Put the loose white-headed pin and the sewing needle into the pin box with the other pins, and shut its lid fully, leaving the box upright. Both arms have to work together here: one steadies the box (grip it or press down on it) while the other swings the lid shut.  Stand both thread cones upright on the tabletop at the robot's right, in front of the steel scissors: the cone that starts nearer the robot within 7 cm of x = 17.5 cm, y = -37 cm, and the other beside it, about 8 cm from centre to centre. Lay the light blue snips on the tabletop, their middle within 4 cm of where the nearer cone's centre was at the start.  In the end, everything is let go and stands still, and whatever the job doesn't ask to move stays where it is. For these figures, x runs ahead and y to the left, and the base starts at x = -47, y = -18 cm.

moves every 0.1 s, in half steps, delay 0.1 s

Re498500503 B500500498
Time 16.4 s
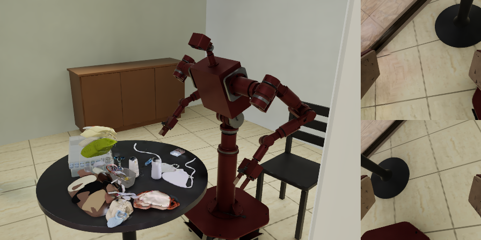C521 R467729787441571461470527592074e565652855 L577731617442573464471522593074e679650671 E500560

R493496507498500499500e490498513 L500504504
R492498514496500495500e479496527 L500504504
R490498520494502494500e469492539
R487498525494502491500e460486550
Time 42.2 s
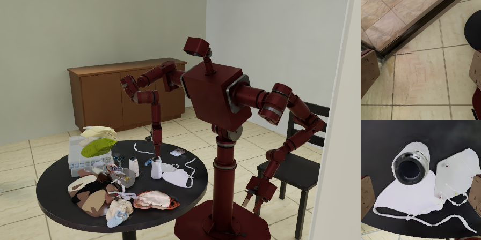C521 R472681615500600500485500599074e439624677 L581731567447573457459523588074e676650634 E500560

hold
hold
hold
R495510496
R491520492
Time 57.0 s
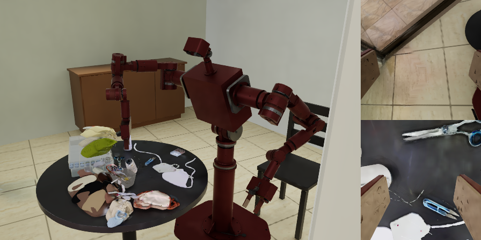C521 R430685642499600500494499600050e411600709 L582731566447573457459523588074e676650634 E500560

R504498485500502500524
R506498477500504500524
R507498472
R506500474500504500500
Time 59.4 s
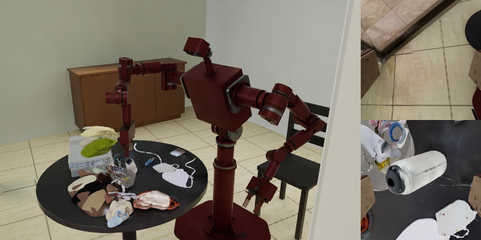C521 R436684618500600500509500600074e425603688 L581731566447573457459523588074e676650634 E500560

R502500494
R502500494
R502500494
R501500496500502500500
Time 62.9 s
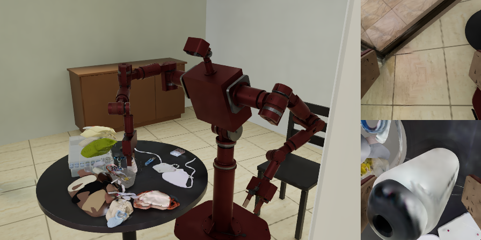C521 R438697620500600500508500600063e424610688 L582731566447573457459523588074e676650634 E500560

R499500510
R501500508500500500494
R501500508499500502494
R501500508
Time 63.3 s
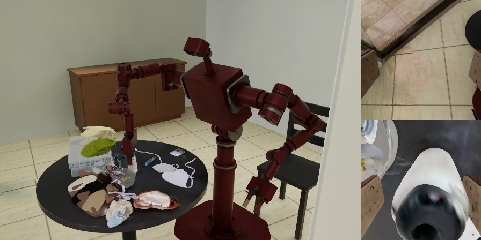C521 R439697622500600500509500600058e423610690 L582731566447573457459523588074e676650634 E500560

R499502507
R501502506
R501500506
R499500504
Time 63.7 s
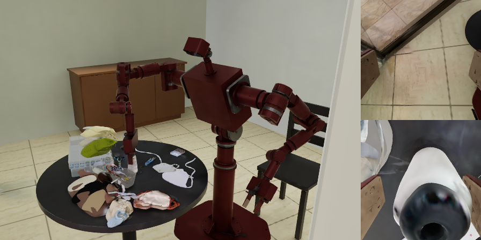C521 R439697624500600500508500600058e422609691 L582731566447573457459523588074e676650634 E500560

R499500504
R499502504
R499502504
R501502506
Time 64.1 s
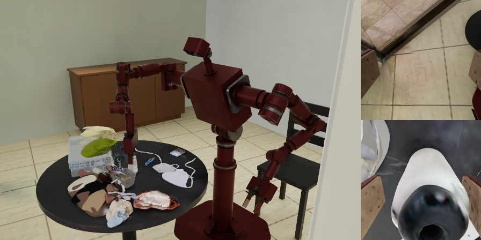C521 R439698625500600500508500600058e421609692 L582731566447573457459523588074e676650634 E500560

R500502503
R500502503
R499502504
R499502504
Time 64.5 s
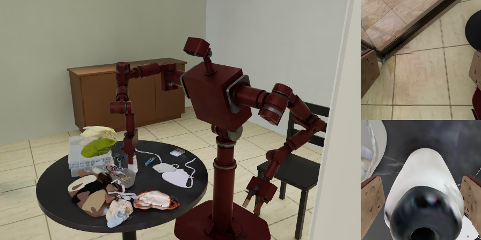C521 R439698625500600500508500600058e420609692 L582731566447573457459523588074e676650634 E500560

R502502504
R502502504
hold
hold
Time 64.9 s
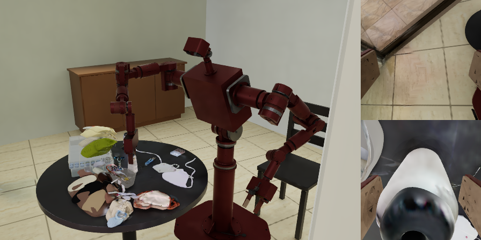C521 R439698626500600500508500600058e420609693 L582731566447573457459523588074e676650634 E500560

hold
hold
R498500499500500500467
R498500499500500500467
R500500500500500500482
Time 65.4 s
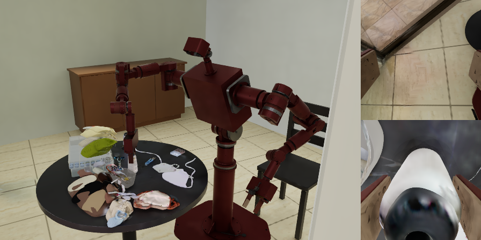C521 R439698626500600500509500600044e420609693 L582731566447573457459523588074e676650634 E500560

R500500500500500500482
R500500500500500500482
R500486500
R500472500
R496462515501484498490
R494458529503468500490
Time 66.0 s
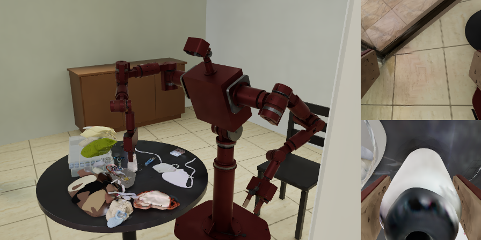C521 R438694627500600500503500600044e419607694 L582731566447573457459523588074e676650634 E500560

R495476519502482501490
R499494504
hold
hold
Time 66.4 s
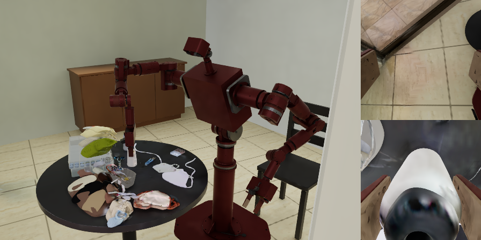C521 R438690630499600501494499600044e417604698 L582731566447573457459523588074e676650634 E500560

hold
R495500509e493500512
R479502537499498502490e478496536
R462504570499496502490e461492569
R455504601500494503490e453490594
R461504621500494503490e453488612
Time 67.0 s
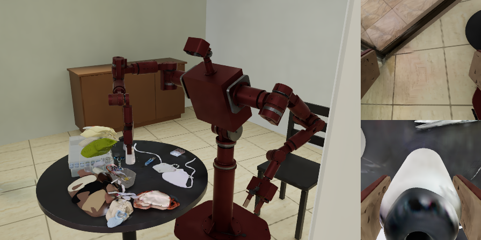C521 R432691644499600501491499600044e411603710 L582731566447573456458523588074e676650634 E500560

R470504632500494500490e459488623
R484504631501494498490e471490625
R500502618500494497490e481492612
R506502592e491494592
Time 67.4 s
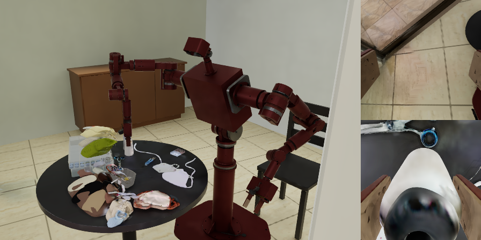C521 R429692671500600501485499599044e404601732 L582731566448573456458523588074e676650634 E500560

R503500555e498496556
R502500520e500498521
hold
hold
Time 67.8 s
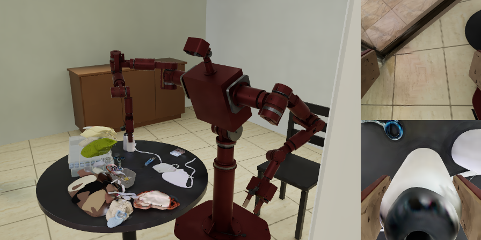C521 R429692679500600501486499599044e403601742 L581731566447573457459523588074e676650634 E500560

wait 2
R500512500498498499490
R500524500
R500528500
R500520500
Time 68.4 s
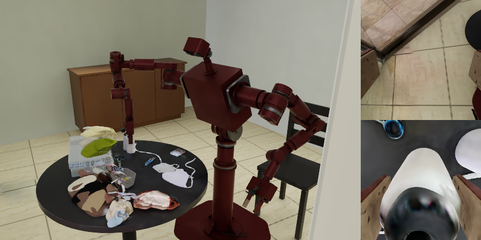C521 R429696679500600500485500599044e403602742 L581731566447573457459523588074e676650634 E500560

R502512501
R500510500
R500506500500498500514
R500500500500498500513
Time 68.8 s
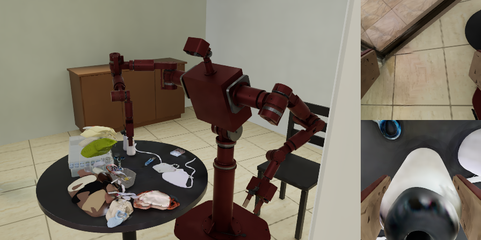C521 R429698679500600500485500599054e403604742 L581731566447573457459523588074e676650634 E500560

hold
hold
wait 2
R500456500
R500412500
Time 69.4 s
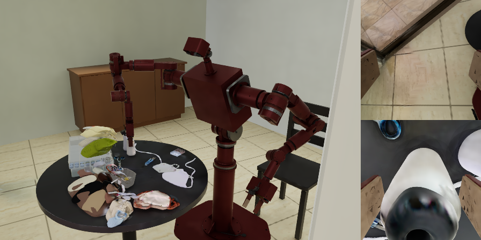C521 R430694679500600500484500599058e403602742 L581731566447573457459523588074e676650634 E500560

R513422487500484500477
R529444477500468500477
R535448474500466500493
R535448474500466500500
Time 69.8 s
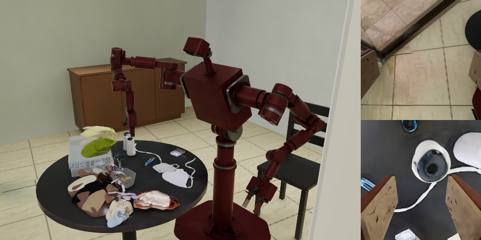C521 R434680675500600500466500594036e405595739 L581731566447573457459523588074e676650634 E500560

R520472485500480500500
R505494497
hold
hold
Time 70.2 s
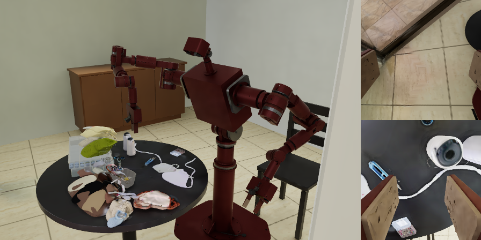C521 R437676673501600500457500590035e406594733 L582731566447573457459523588074e676650634 E500560

hold
R509518489500490500500e500508482
R534564463502464501500e504528433
R567610438503438503500e515554382
R596630431502426501500e528570362
R605618442500428497500e538570379
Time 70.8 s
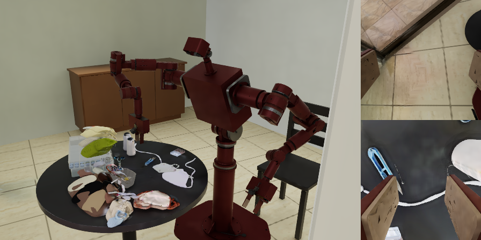C521 R450696662499600501425498566035e408601718 L581731566447573457459523588074e676650634 E500560

R579578464500452497500e531548422
R533530486498484499500e514520470
R505504497
hold
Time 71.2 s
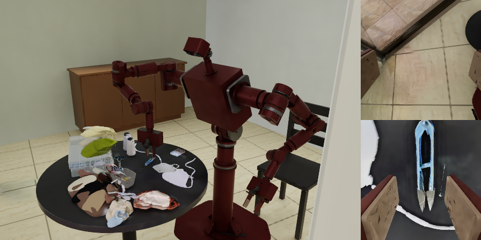C521 R460706657500600500412500548035e412609704 L582731566447573456458523588074e676650634 E500560

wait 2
R497512497500498500493
R494522498500496500493
R493526496500496500500
R494526495500496500500
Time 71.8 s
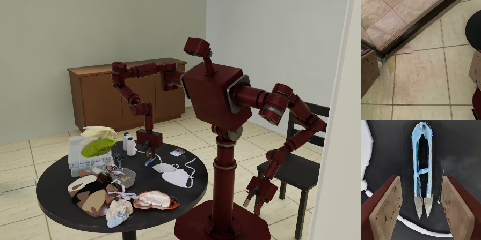C521 R458710656500600500411500546029e412611704 L582731566447573456458523588074e676650634 E500560

R497524497
R500522500
R502522501
R500512500
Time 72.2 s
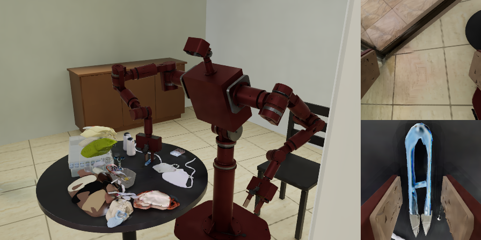C521 R458715656500600500411500545029e413614704 L582731566447573456458523588074e676650634 E500560

R500502500500500500478
R500500500500500500478
R500500500500500500491
R500500500500500500491
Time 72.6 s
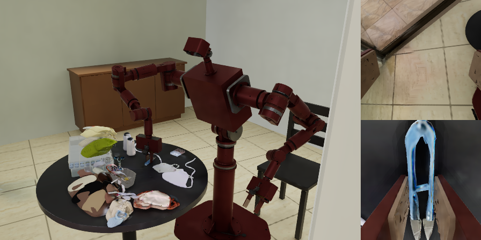C521 R458715656500600500411500545017e413615704 L582731566447573456458523588074e676650634 E500560

R500500500500500500491
R500492500
R500484500
R500482500
R500482500
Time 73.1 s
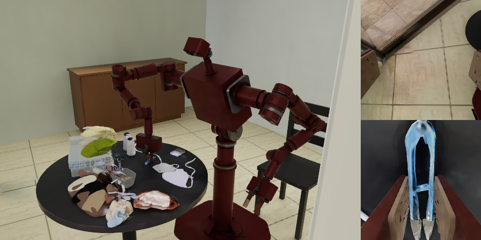C521 R458713656500600500411500545017e413613703 L582731566447573456458523588074e676650634 E500560

R503472484500484500490
R506462471500468500490
R505476481500480500490
R501494496
